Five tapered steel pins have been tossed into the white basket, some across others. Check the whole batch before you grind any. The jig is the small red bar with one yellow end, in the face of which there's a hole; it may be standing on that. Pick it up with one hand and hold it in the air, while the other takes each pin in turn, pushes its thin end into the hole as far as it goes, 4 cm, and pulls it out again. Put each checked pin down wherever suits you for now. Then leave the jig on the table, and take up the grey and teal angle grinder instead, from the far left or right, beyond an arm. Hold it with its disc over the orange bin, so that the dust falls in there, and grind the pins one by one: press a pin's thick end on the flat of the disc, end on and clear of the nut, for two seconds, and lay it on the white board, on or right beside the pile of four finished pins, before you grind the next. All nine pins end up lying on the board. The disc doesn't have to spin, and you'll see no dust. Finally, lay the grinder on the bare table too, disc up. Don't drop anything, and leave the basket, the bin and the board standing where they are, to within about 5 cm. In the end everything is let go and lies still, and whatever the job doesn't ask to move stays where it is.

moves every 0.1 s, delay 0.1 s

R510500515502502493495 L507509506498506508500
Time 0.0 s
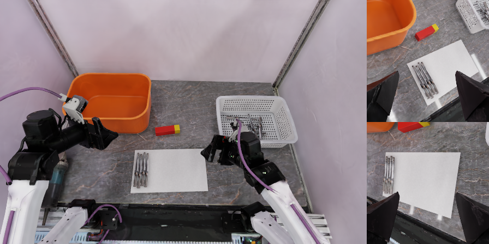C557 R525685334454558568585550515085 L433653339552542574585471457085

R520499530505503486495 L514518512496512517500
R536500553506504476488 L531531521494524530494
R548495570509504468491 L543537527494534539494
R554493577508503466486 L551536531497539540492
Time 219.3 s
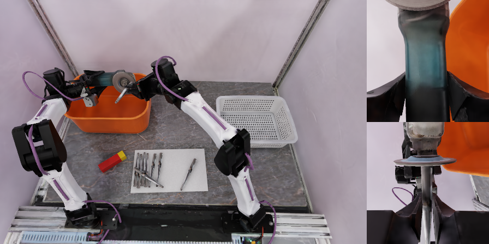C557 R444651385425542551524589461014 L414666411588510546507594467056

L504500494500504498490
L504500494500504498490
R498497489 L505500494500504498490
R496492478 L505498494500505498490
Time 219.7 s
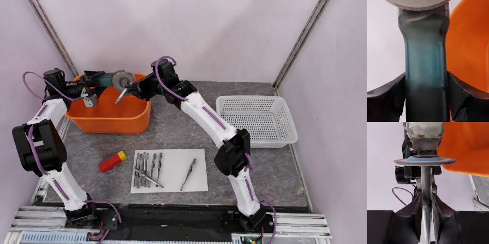C557 R445652385425542551524589461014 L414667410588510546507594467056

R494485465 L505496495501505498490
R491476452500498501490 L505493494501505498490
R490468450501496504490 L506493494501505498490
R488462448501492506490 L506493494502505498490
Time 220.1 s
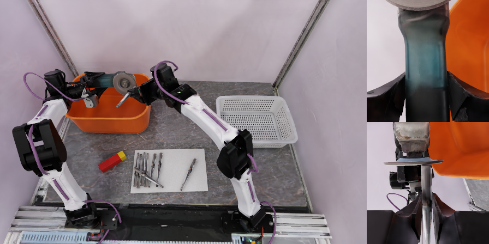C557 R447657383431548555527587458014 L414668410588510547507594466056

R486459452502490508490 L505493495502505498490
R482457455502488510490 L504493496501504499490
R478457455502486511490 L503495497501503500490
R477457454502485511490 L502496498
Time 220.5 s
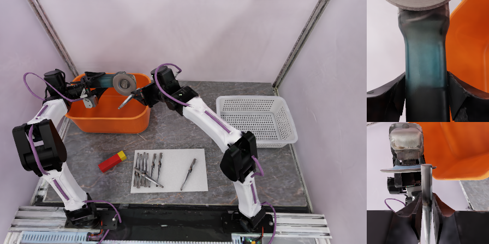C557 R450658383436550558528586457014 L415667409590508544508594466056

R476456454502485511490 L501496499
R476456454502485511490 L500494500
R478458458502486511490 L500494500
R482464466501487510490 L501496500
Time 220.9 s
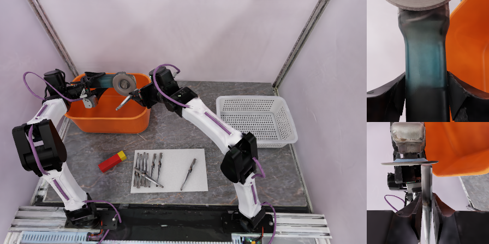C557 R448654378434549557527587458014 L415667409590509543507594466056

R489476479500490508490
R495490494500494504490 L501503498
R498499502499497502490 L501502498
R499501504 L501501499
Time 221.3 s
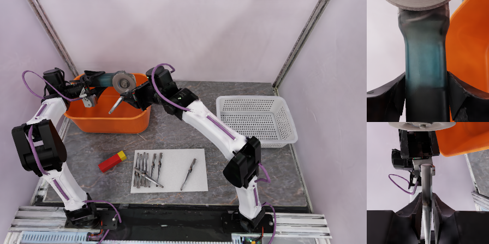C557 R444646370426543551525589461014 L415666409590509543507594467056

R499502504
R499504505
R500507506
R500508506
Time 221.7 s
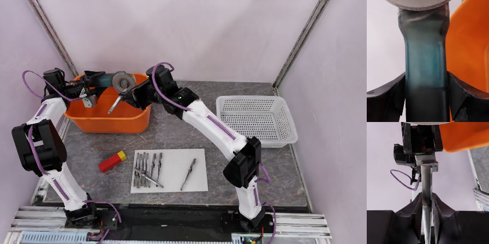C557 R443644370424541550524589462014 L415666409590509543507594467056

R499509505
R499509504
R499507502
R500503501
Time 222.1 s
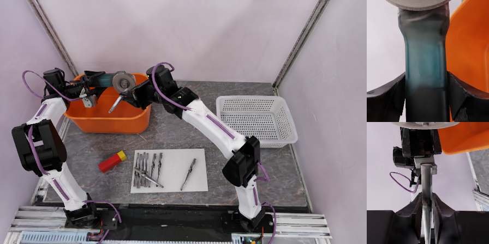C557 R443646371424542550524589461014 L415666409590509543507594467056

hold
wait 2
R501512492507494493490
R502525484514487485490
R503549472526477473490
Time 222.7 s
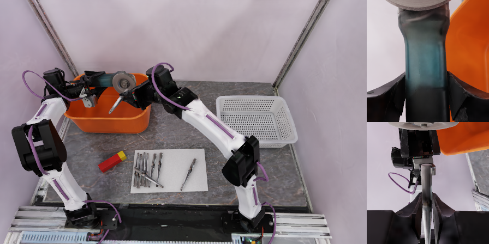C557 R443647371424543550526589463014 L415666409590509543507594467056

R505568461535468463490
R506576453539463458490
R506571447541460458490
R509562448542458461490
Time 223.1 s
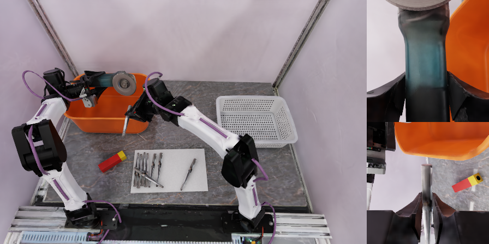C557 R444670364429557542561579495014 L415666409590509543507594467056

R513559452542458462490
R516555459541457463490
R517553463541457463490
R518551461536457466490
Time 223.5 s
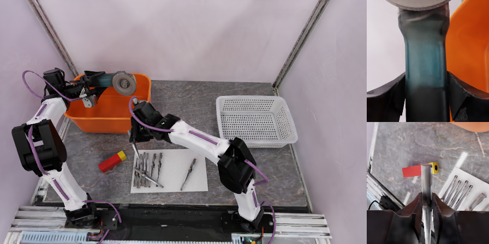C557 R445691349437569535576546546014 L415666409590509543507594467056

R519553459531458467490
R518553467520468472490
R516553477511477477490
R512546489505487483490
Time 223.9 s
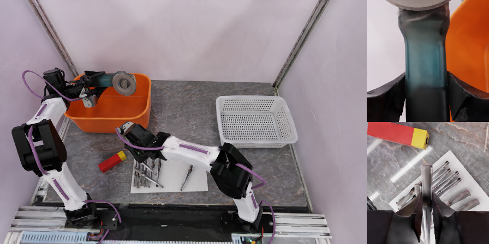C557 R448706337445578531560511579014 L415666409590509543507594466056

R513548494501493485490
R514538493499496487490
R513525492500497491490
R511515492500497493490 L501499499
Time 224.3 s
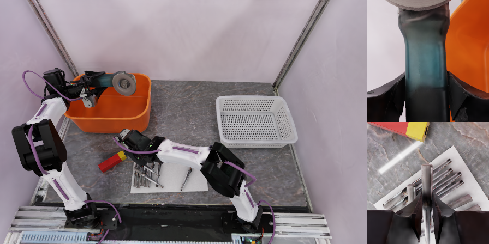C557 R448716337450582529556505583014 L415666409590509543507594466056

R511512492500497494490 L501499498
R512513491500497493490 L501499498
R512513491499497493490 L501499498
R511512492499498494490 L501499498
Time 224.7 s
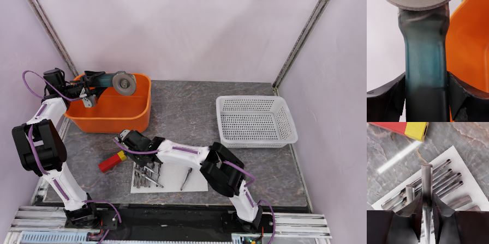C557 R449717337451582529555504583014 L415666409590509543507594466056

R508508493499498495490 L502500498
R506506494499499496490 L502499498
R505503495 L501500498
R503502498 L501500498
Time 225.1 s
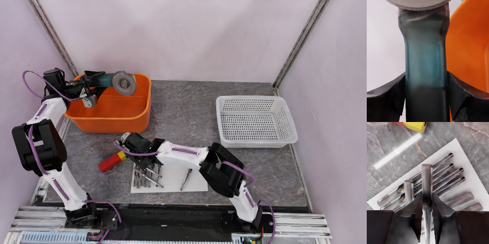C557 R450719335453584528553502584014 L415666409590509543507594467056

R502501499 L501500498
L502500498
L501500498
L501500498
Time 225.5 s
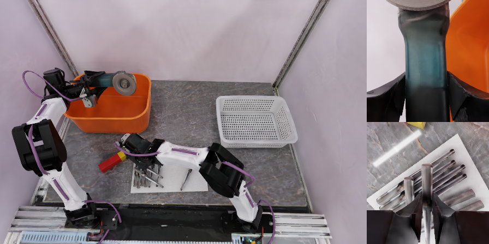C557 R451719335454585527553501584014 L415666409590509543507594467056

L501500498
R499504501 L502500498
R499509501499500499490 L502500498
R499512501 L501500498
R499515501499500498490 L501500498
R498512501 L501500498
R498507502 L502500498
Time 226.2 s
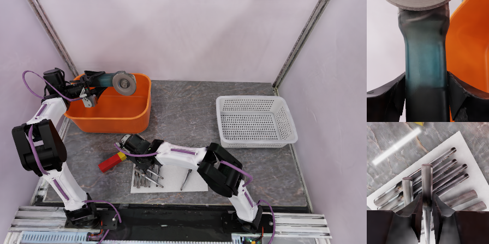C557 R452722334456586527554501584014 L415666409590509543507594467056

R497503502 L501500498
R497501502 L501500498
R497501502500500501514 L501500498
R497501502500500501510 L501500498
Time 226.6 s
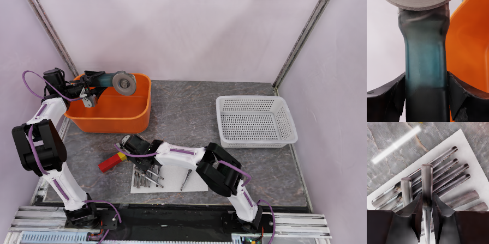C557 R452723334457586526554501584014 L415666409590509543507594467056

R497501502500500501509 L501500498
R497501502 L501500498
R498502502 L501500498
R498501501 L502500498
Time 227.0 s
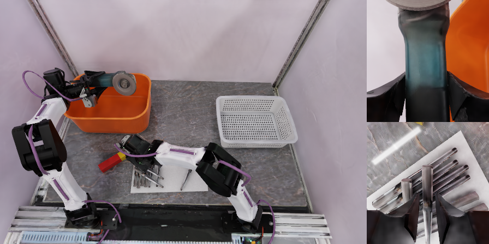C557 R451723335456586526554501584023 L415666409590509543507594467056

R499490501501501502500 L502500498
R500481501502501503500 L501500498
R514468506502513504500 L501500498
R527456511502525506500 L501500498
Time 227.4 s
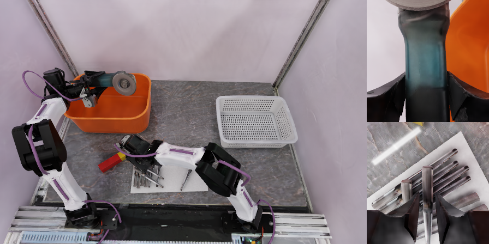C557 R451723335456586527554501584023 L415666409590509543507594467056

R550454513500541507500 L502500498
R568460511497551507500 L501500498
R583474511495559506507 L501500499
R589486509494563506507 L501499499
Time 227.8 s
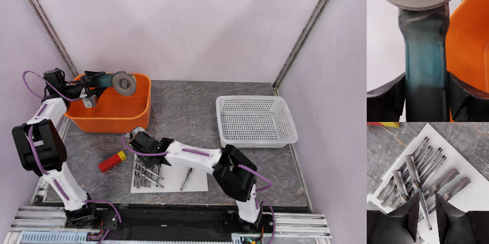C557 R461711337461582541577505564024 L415666409590509543507594466056

R591494505495564507509 L501499499
R592495501498564509500 L501499499
R587495498500560510506 L501498499
R583496496502556511500 L501498499
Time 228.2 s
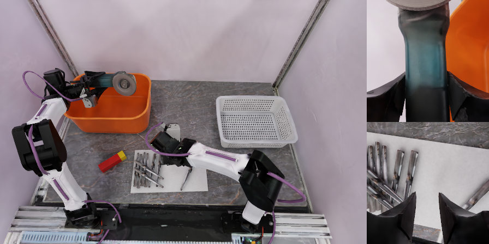C557 R485709338482583553598514512034 L415666409590509543507594466056

R567506494501543507505 L501498499
R555516492499532502500 L501499499
R537523494497520496500 L501498499
R526525495496513493500 L501498499
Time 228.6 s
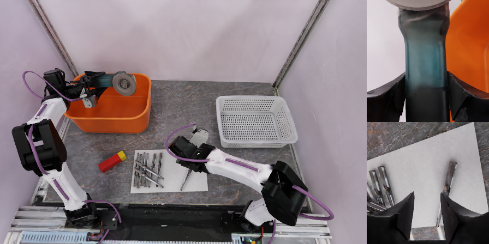C557 R501710336496582558594522474039 L415666409590509543507594466056

R519518497497508493500 L501498499
R518514497498506493500 L501498499
R517508498499505494500 L501499499
R517506498499505495500 L501499499
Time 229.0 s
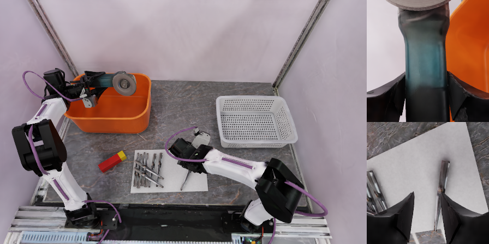C557 R503714336501583556593520469039 L415666409590509543507594466056

R517506498499504495500 L501498499
R517506497499504494500 L501499499
R516506497499503495500 L501499499
R513505497499502496500 L501498499
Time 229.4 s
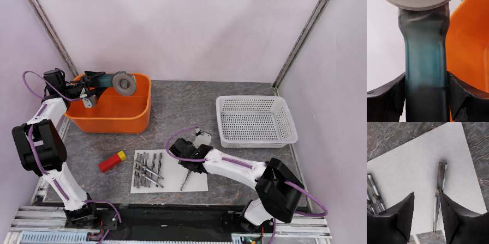C557 R505714336503583556592519466039 L415666409590509543507594466056

R508503498499501497500 L501499499
R503500499 L501498499
R499498500 L501498499
R498498500 L501498499
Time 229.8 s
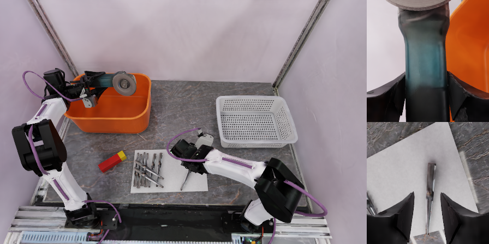C557 R508716335508584554592514465039 L415666409590509543507594466056

R497497501 L501498499
R497498501 L501499499
R497498501 L501499499
R497498501 L501499499
R497498501 L501499499
R497498501 L501499499
R497498501 L501499499
R499505499499503499500 L501498499
R500512497497506497500 L501499499
R500518497495506495500 L501499499
R499523497494505493500 L501498499
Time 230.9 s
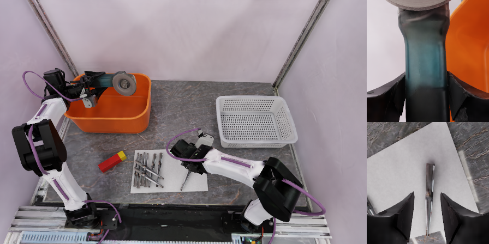C557 R508717335510584553592513462039 L415666409590509543507594466056

R499521497495503493500 L501499499
R498519498496501494500 L501499499
R498515498497500495500 L501499499
R498511499498500496500 L501499499
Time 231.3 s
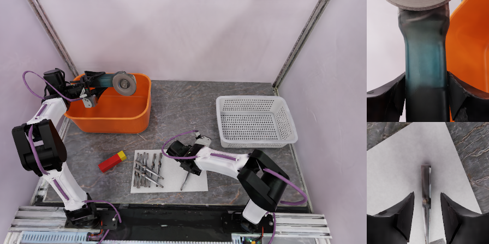C557 R508724335517586547591505458039 L415666409590509543507594466056

R498507499499500497500 L501499499
R498503499 L501499499
R497501499
R497501499 L501499499
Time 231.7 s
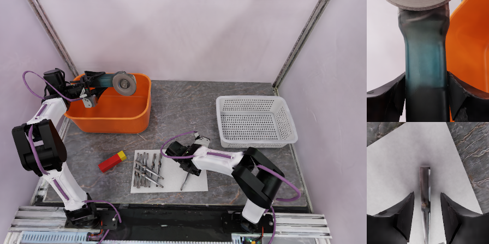C557 R508726335519587546591502458039 L415666409590509543507594466056

R498501499 L501499499
R499502499 L501499499
R499502498 L501499499
R500501499 L501499499
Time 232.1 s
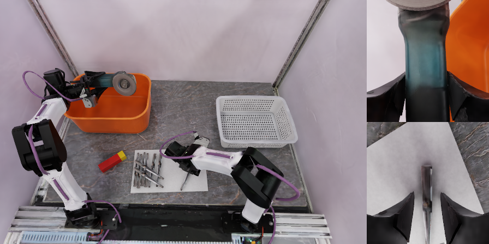C557 R508726335519586546591502458039 L415666409590509543507594466056

L501499499
L501499499
L501499499
L501499499
L501499499
R501500499499500500461 L501499499
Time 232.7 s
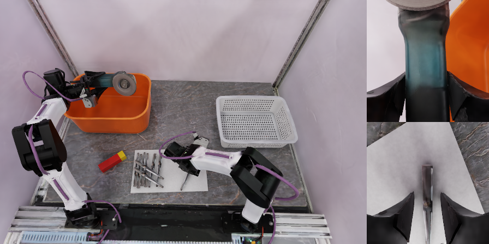C557 R507726335520586547591502458039 L415666409590509543507594466056

R500500499500500500461 L501499499
R500500500500500500475 L501498499
R500500500500500500487 L501499499
R500500500500500500487 L501499499
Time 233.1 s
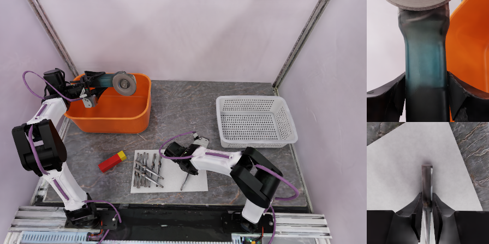C557 R507726335520586546591502458014 L415666409590509543507594466056

R500500500500500500487 L501499499
L501499499
L501499499
L501499499
L501499499
L501499499
L501499499
L501499499
L501499499
L501499499
L501499499
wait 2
L501499499
R497486499502500506490
R495472499505500512490
R475455504504501523490
R456443508504503534490
R437442518501503537490
R425443528500503538490 L501499499
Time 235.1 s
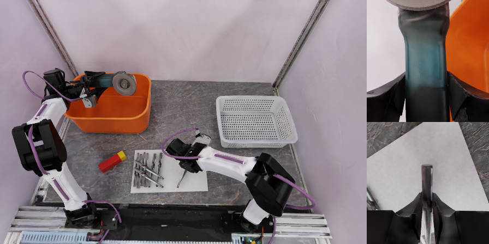C557 R502716335506587550589518458014 L415666409590509543507594466056

R420440535500503538490
R422441537499503538490 L501499499
R425439535498501537490 L501499499
R426434535499500538490 L501499499
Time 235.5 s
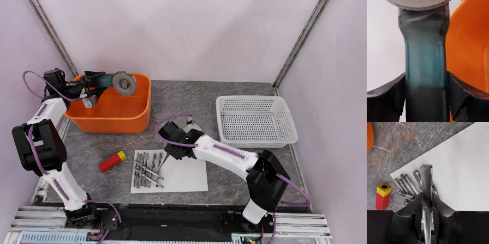C557 R482701345482585550578543455014 L415666409590509543507594466056

R428425535500498539490 L501499499
R430419534501497540490 L501499499
R435413532501496540490
R438408531502494541490
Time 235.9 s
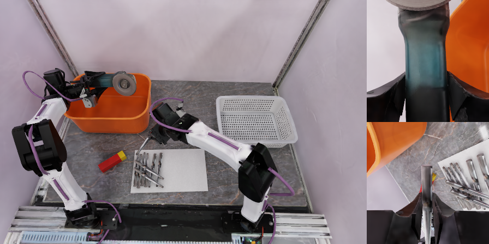C557 R463685355459577549562563453014 L415666409590509543507594466056

R445404529503493540490
R450401528504492539490
R463410529506492534490
R473419531508493530490 L501499499
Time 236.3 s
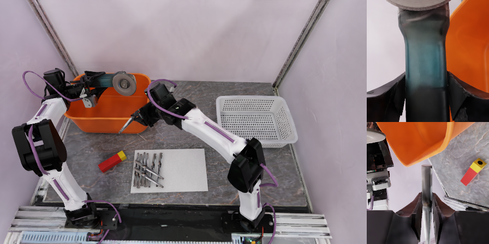C557 R448662366436560548540580454014 L415666409590509543507594466056

R486444535508495522490
R493463540507497517490
R496475535507498513490 L501499499
R496478528507498511490
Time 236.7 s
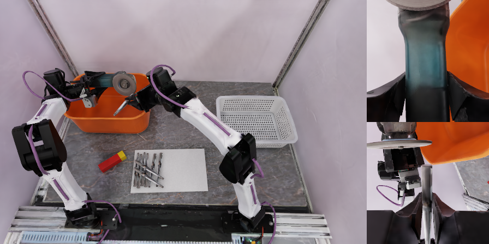C557 R446658377431553549531584455014 L415666409590509543507594466056

R494472515507497511490
R493463507509495512490 L501499499
R494459504510496512490 L501499499
R494459505510496512490 L501499499
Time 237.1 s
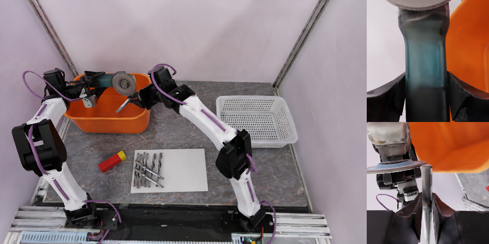C557 R446661380431554548532582453014 L415666409590509543507594466056

R494459505510496512490 L502499499
R494459505510496512490 L502499499
R495461505510497512490 L502499499
R496471504508498509490 L501499499
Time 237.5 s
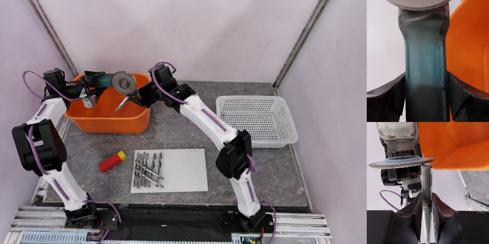C557 R445657380429550549529585455014 L415666409590509543507594466056

R497480502506499506490 L502499499
R498486500504499504490 L502499499
R500490499503500502490 L501499499
R501493498 L501499499
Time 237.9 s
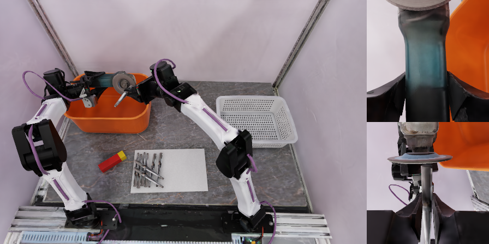C557 R444652382425543550525588460014 L415666409590509543507594466056

R502496498 L501499499
R502497498 L501499499
R502498498 L501499499
R502498498 L501499499
R502498498 L501499499
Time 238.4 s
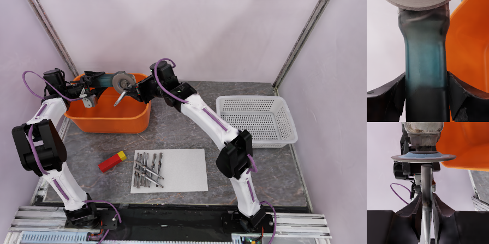C557 R444651382424542550524589461014 L415666409590509543507594466056

L501499499
R501503500 L501499499
R501506501 L501499498
R500507501 L501499498
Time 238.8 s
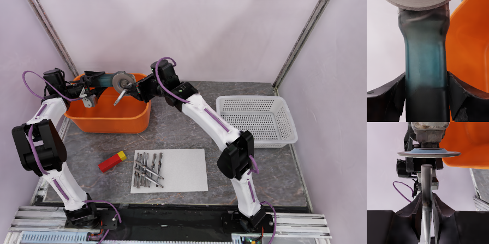C557 R445649381424541551523590462014 L415666409590509543507594466056

R500507500 L501500498
R500511502 L501500498
R500514504497500498490 L501500498
R501515509497501498490 L501500498
R501512514 L501500498
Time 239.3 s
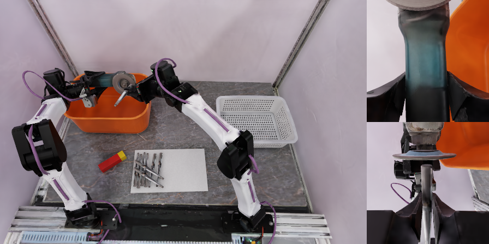C557 R445651381425542551524589461014 L415666409590509543507594466056

R500512517499502499490 L502500498
R499513519 L501500498
R497513516 L502500498
R496514512 L501500498
